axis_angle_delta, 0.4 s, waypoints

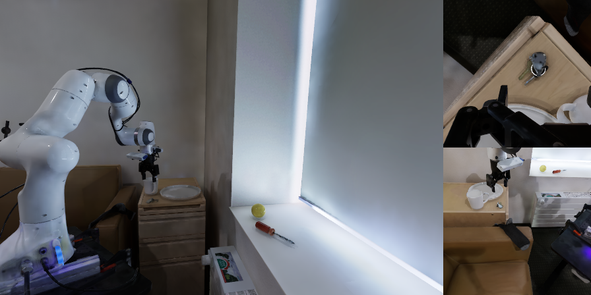R 588 295 170, 2 -1 -100, -6 100 -1, 88. Camera -214 -837 553, 79 60 -13, 61 -80 2

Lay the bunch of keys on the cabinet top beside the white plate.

position: -0.3 0.0 0.2; rotation: 0.31 0.75 0.58 1.3; gripper: 8.8
